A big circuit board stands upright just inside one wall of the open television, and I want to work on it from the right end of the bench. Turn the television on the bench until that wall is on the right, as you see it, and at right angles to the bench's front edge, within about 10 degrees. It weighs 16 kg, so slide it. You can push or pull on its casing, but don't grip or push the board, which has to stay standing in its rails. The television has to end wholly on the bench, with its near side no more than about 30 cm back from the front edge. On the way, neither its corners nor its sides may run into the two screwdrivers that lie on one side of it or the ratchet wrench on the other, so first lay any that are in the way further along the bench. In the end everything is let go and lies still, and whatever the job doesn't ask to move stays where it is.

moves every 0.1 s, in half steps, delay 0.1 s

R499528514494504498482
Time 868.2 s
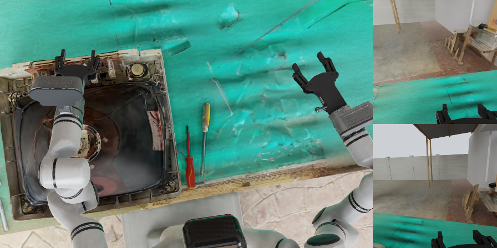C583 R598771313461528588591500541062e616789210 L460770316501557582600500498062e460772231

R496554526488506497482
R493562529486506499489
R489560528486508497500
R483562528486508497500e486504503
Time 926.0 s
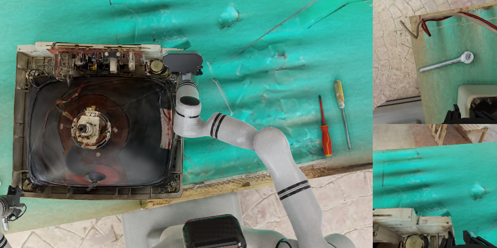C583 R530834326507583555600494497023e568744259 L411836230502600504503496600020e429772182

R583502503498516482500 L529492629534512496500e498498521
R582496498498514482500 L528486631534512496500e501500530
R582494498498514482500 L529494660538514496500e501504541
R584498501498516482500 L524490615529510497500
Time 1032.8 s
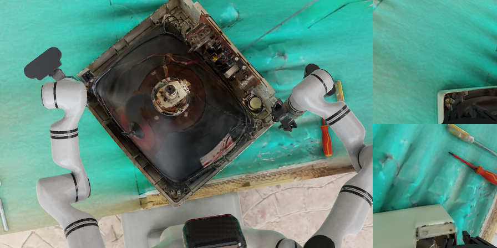C583 R597834279502599484559486420019e626748251 L453827308499597525580486559025e456760237

R504500495 L485496490497496501504
R504500495 L484498485
R504500495 L482498486497496501500
R504500495 L485500490
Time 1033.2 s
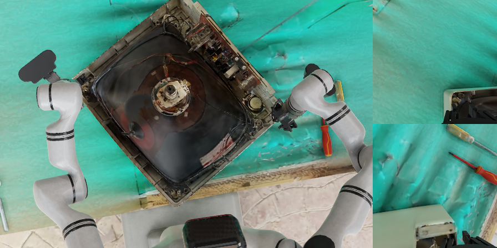C583 R597834279502599484559486420019e626748251 L450827306498597523578487561028e455760237

R504500495 L487498490497498501500
R504500495 L487498489
R504500495 L487498490499498502500
R504500495 L490500492
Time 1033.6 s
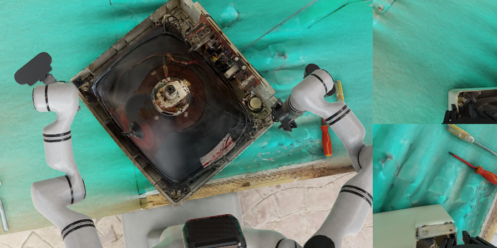C583 R597834279502599484559486420019e626748251 L447827304497597522578488562028e454761236

R504500495 L493500495
R504500495
R504500495
R504500495
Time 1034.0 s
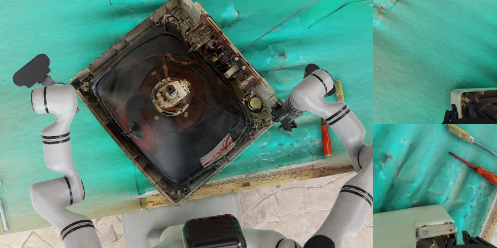C583 R597834279502599484559486420019e626748251 L447827303497597522578489562028e454762235

R504500495
R504500495
R504500495
R504500495
R504500495 L508520501498498499500
R504500495 L516540502
R504500495 L517544500
R504500495 L511540500498500499500
R504500495 L503524499
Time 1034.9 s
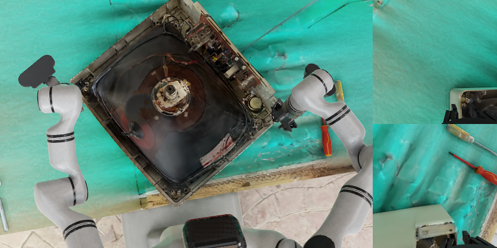C583 R597834279502599484559486420019e626748251 L449835304497598521576489564028e455763235

R504500495 L504518501
R504500495 L503522503
R504500495 L503522499
R504500495 L504516500498500499495
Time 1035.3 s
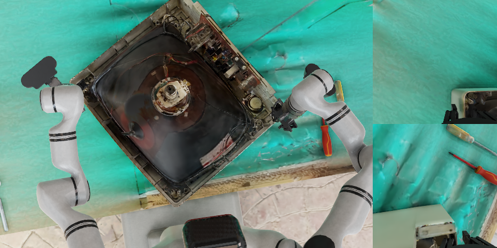C583 R597834279502599484559486420019e626748251 L449838304497598521576489563028e456764235

R504500495 L507514505500500500495
R504500495 L510512508
R504500495 L506508502
R504500495 L507506503500502500494
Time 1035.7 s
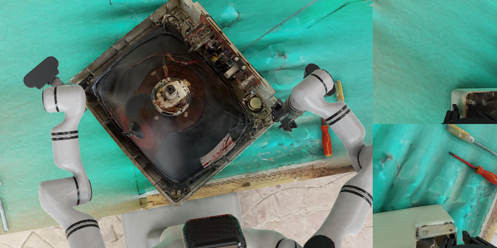C583 R597834279502599484559486420019e626748251 L450841304497598521576489564024e457764236

R504500495 L510508508500502500494
R504500495 L510508508
R504500495 L512502509
R504500495 L512500507
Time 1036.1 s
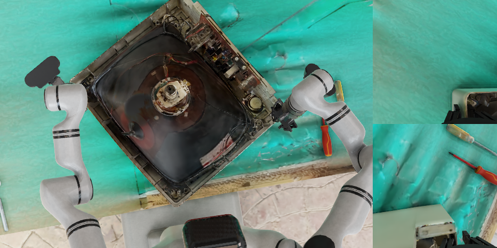C583 R597834279502599484559486420019e626748251 L450842304496598520576490564019e458763236

R504500495 L512500507
R504500495 L512500507
R504500495 L512500507
R504500495 L512500507
R504500495 L512500507
R504500495 L512500507
R495504507501496496500 L512500507
R486510518502490494500 L512500507
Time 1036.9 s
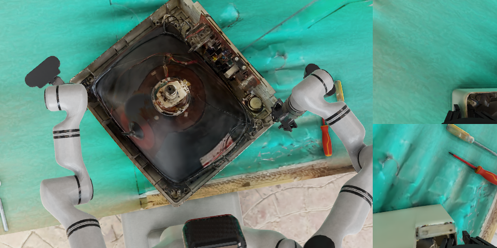C583 R597834279503599483559485421019e625749252 L450842304496598520577490564019e458763236

R487512516501488492500 L512500507
R487512510500488494514 L512500507
R491506507501492496500 L512498507
R493504508502498501495 L512498507
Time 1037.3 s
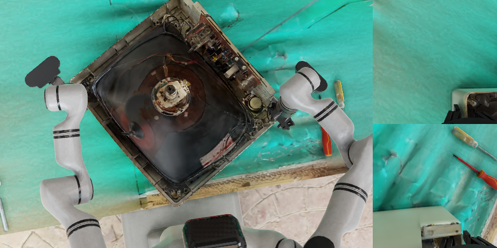C583 R596837280510598483563480425030e621749254 L450842304496598520577490564019e458763236

R510502491499500497487 L523498518505502493500
R528500472495500496491 L533498526506504490500
R533498470494500493500 L546490535509504488500
R541496462489502489500 L558480544514504486500
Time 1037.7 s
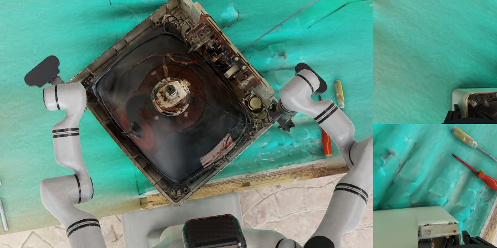C583 R597837279510598483564481425021e622749253 L450842305497598519577490563020e458763237

R544500459487502489500 L560478545514504486500
R545500456485502488500 L563478546514504486500
R545500457487502489495 L563478546514506486495
R545500457487502489505 L562480546514506486495
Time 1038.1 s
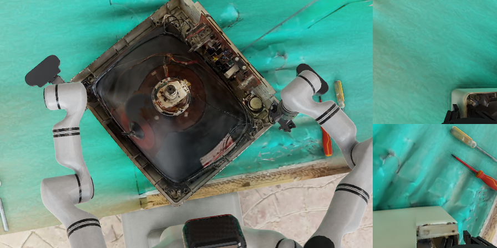C583 R597836278509598483563481425023e623749253 L450842305497598519577490563022e458763237

R544500459487502489500 L560484545514506486505
R548502454485500488500e507506492 L567484552517506485500
R545502457487502489500 L563484548516506487500
R550502451485502488500e510506491 L563486548516506487500
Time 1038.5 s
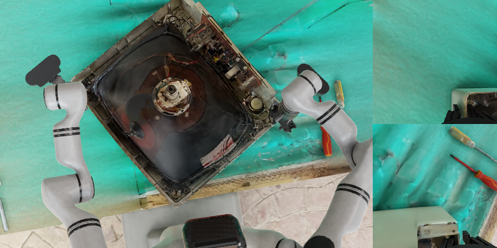C583 R597836278509598483563481425020e623749253 L451842305497598520577490563021e459763237

R544500455485502488500 L563486548516506487500
R544496455485502488500 L563480548516506487500
R544496455485502488500 L565474547516506487500
R544494453485502488500 L565470547516506487500
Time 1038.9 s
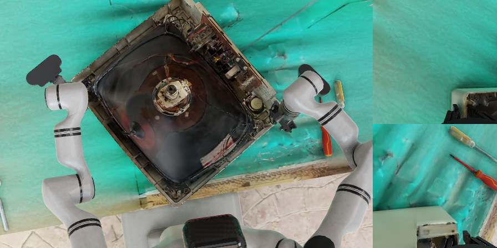C583 R598836278509598483563481424022e624749252 L451842305497598520577490562023e459763237

R544492455485502488500 L565474547514506486500
R539492462487502490500 L560482545513506488500
R536496463488502491500 L563484548513508488500e507490509
R537498461488502491500 L560484545513508488500e506492507
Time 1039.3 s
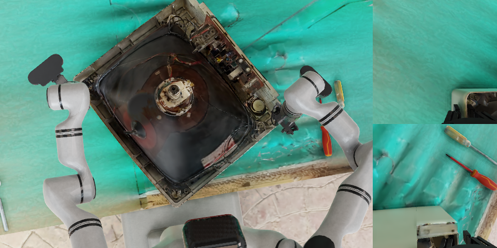C583 R599836276509598481562480424023e625749252 L452841306496598521579490561021e459763237

R538502459488502491500 L560484545514504486500
R538506457487502490500 L559484547514504486500
R538500459487502490500 L560482545514506486500
R538496459487502490500 L562476546516506487500
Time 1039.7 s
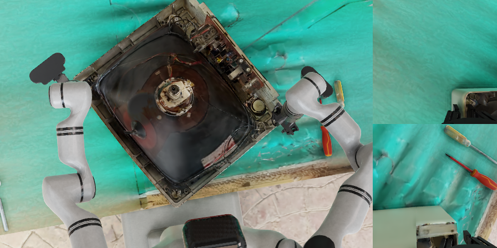C583 R599836276508598482562480424024e625749251 L452841306496598520579490561021e459762237

R538494457487504490500 L562472544516506487500
R542494454485504490500e509502493 L560478543514506486500
R539496455487502490500 L572476552517508485500e512498507
R539498455487502489500 L565480547515508489500
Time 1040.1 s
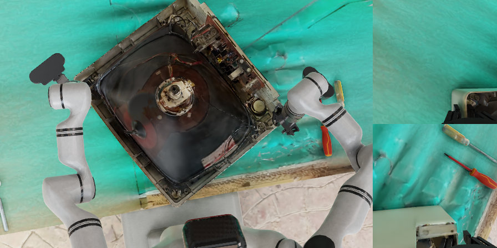C583 R599836276507598482560481423023e626749251 L453841307497598521579490560021e459763237

R540496453485502488500 L565480547513506488500
R540496453485502490500 L565480547514506486500
R541496452485502490500 L567478548516508487500
R541500452485502490500 L566480550516508487500
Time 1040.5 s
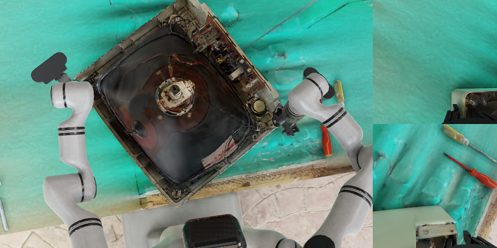C583 R600835275507598481560481422023e627749250 L454841307496598521580490560022e460763237

R540500453485502490500 L564476545514506486500
R543500450485502490500e509502493 L570478551517508485500e510496506
R541502452487502490500 L565480547516508487500
R538502453487502490500 L563480546514506486500
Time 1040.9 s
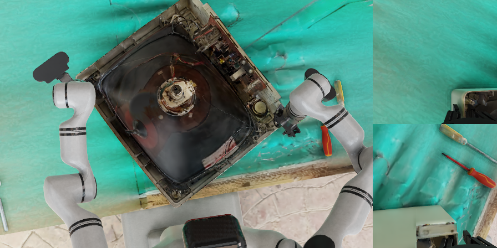C583 R600835274507598481559481422023e627749250 L454841308496597522580490559022e460763237

R538500453485502490500 L562480544514506486500
R537498455485502490500 L562476544514506486500
R537494455485502490500 L562476544514506486500
R537492455485502490500 L564476545514508486500
R538496453484502492500 L566476545516508487500
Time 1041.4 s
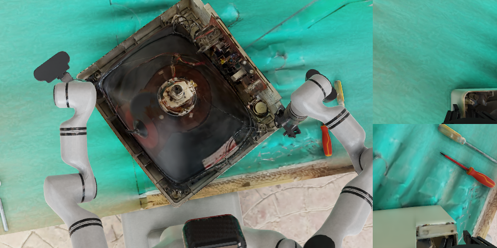C583 R600835274506598481559481421023e628749249 L455841308496597522580490558022e460763237

R539500451484502492500 L565480547516508487500
R537504455487502490500 L560482543513506488500
R535502456488502491500 L559486542513506488500
R535498456487502490500 L559482542513506488500
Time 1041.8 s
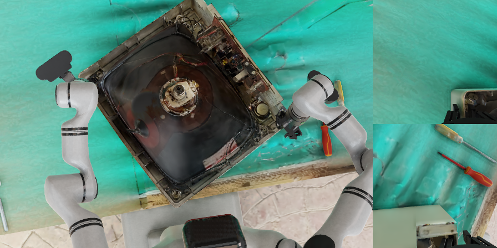C583 R601835273506598480558480421023e629749249 L456840309496597523581489558022e460763237

R535496456486502492500 L560478543513506488500
R535494456486502492500 L561476541513508488500
R535492456487502490500 L562480544514508486500
R534496457487500490500 L560480543513508488500
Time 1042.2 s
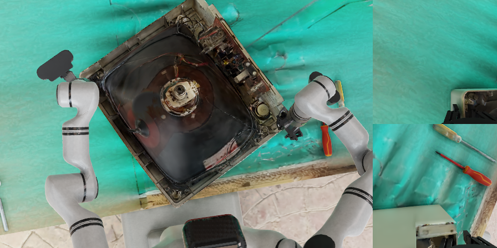C583 R601835272505598479557480420023e629749248 L457840309497597524582489556022e461763238

R534500457486500492500 L559480542513506488500
R535504456486502492500 L559480542515506489500
R535504454487502490500 L560478543515506489500
R535500454487502490500 L562478544514506486500
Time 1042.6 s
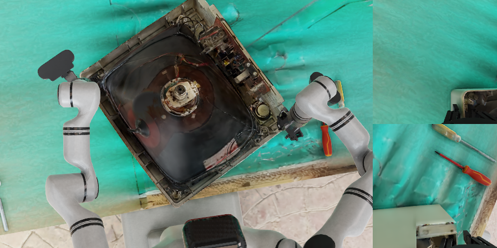C583 R601835272505598480557481420023e630749248 L457840309496597524582490556022e461763238

R535496454486502492500 L562476544514508486500
R535492454484502492500 L564476545514508486500
R535496454484502492500 L562476544516508487500
R535502454487502490500 L570472547516508487500e511500504
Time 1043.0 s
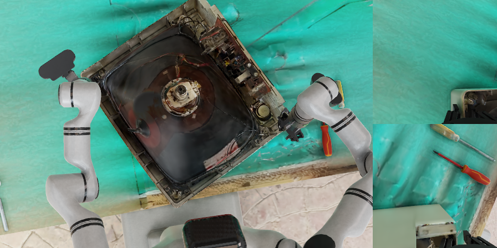C583 R602835271504598479556480420024e631749247 L457840309496597524582489556020e461763238

R536504452487502490500 L564480545513508488500
R537504450484502492500 L564480545514508486500
R537504450484502492500 L566480545514508486500
R537498450485502490500 L566478545516508487500
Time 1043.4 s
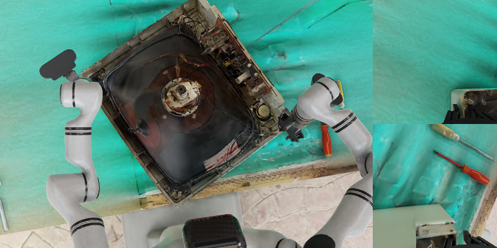C583 R602835271503598479556481420024e631749247 L458840310495597524583490555022e461763238

R537494450485502490500 L568476546516508487500
R537498450485502490500 L575476551517508485500e513500505
R538502448484502492500 L569482549516508487500
R530500458486502492500 L557484542514508486500
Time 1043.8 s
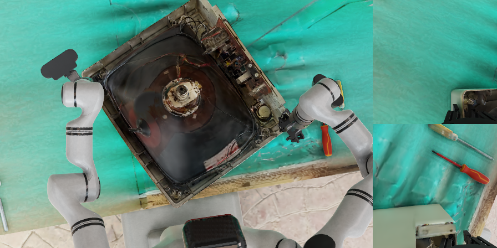C583 R602835270503598479556481419024e631749247 L458840310495597524583491555022e462763238

R525500463488502493500 L552486538511506487500
R523498468490500494500 L547482534511504487500
R520498471490500494500 L542478530513504490500
R517502474491500494500 L537480525510506491500
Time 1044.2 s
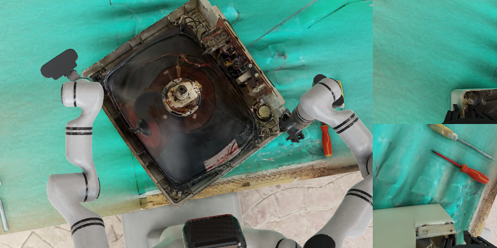C583 R602835270502598479555481419024e631749246 L458839310495597525583490555022e461763238

R515506478493500495500 L534486524507506492500
R512506481493500495500 L530490523507504494500
R513504479493500495500 L530490523507504494500
R515504478493500495500 L529492524507504494500
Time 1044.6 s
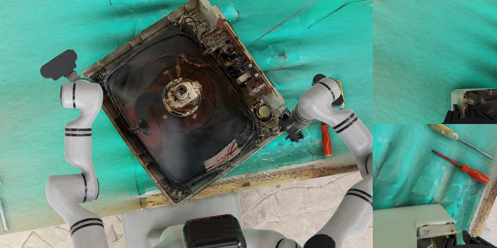C583 R602835271503598479555481419020e631749247 L458839310495597525583490554021e461764237

R515504478493500495500 L531494525507504492500
R515502478493500495500 L531492525509504493500
R500500500500500500500 L500500500500500500500
hold
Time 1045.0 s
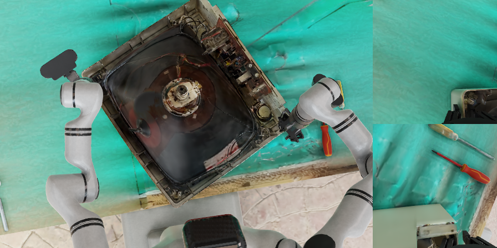C583 R602835271503598479555481419020e631750247 L458839310495597525583490554019e461763237

L503498503
L505498504
L505498504
L505498504
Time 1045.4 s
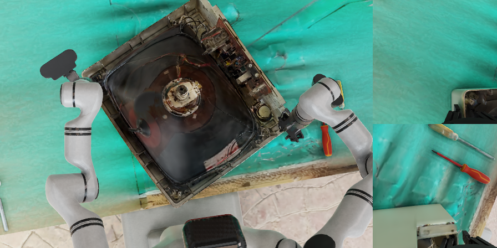C583 R602835271503598479555481419020e631750247 L458840310495597524583491554018e461764237

L505498504
L505498504
L505498504
L503498503
L503498503
L503500503
R497502507 L494506500504500500500
R493504517500498500500 L486510499504498501500
R490506520 L481512495503496503500
R491506518 L483514495
R494506515 L483518493497500501514
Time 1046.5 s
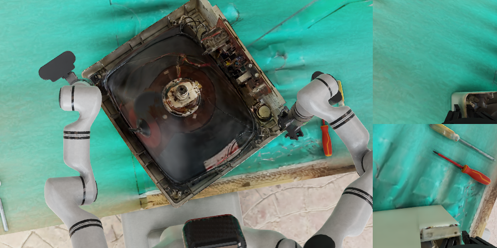C583 R602836272504597478555480419018e629750248 L456841311495596528583489555018e460765236

R496504511 L489512496
R496502505 L496506500497498501494
R500502500 L502504501497498501487
R505502498 L506502502499500502492
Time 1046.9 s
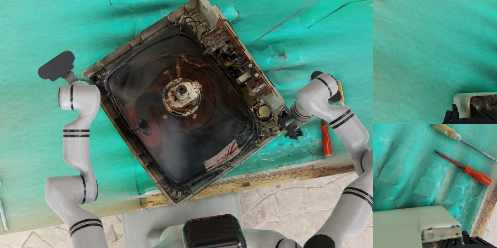C583 R602836272504597478556480420018e629750248 L456842312495596527583489555019e460764236

R502500501 L503504499
L501504498
L501504498
L501504498
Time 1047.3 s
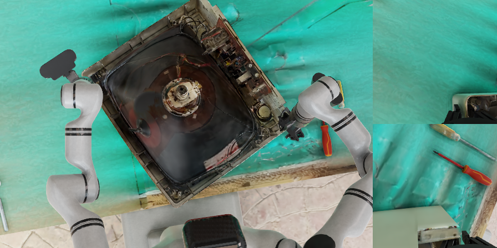C583 R602836271503598479556481419018e631750247 L456842312494596527583490555018e461764237

L501504498
L501502498
hold
L501502498
L501502496
R512500485496498499500 L515500506501500496500
R526502467491498496500 L528500515505502493500
R534504457488498493500 L542494525508502490500
R542502448485500490500 L554490532509504488500
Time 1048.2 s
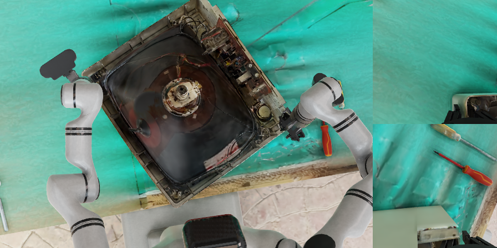C583 R603836271502598479557482420020e631750246 L457842312494596527583490555020e461764237

R544502444484500487500 L558482534510504487500
R546502443482500486500 L562476533512504485500
R546502443481500488500 L560478532511506487500
R546502443481500488500 L558480532511506487495
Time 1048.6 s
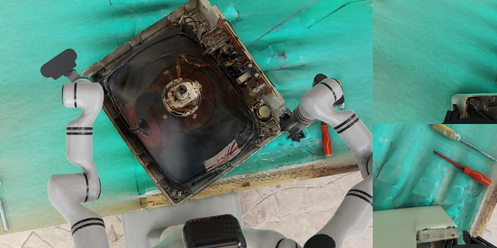C583 R603836271502598479557482420022e632750246 L457842312494596527583490555020e462764237

R545498445482500486500 L570474536512508485500
R545496445482500486500 L562478533510506487500
R544496444483500489500 L560482534510506487495
R543500446483502489500 L558484534511506489495
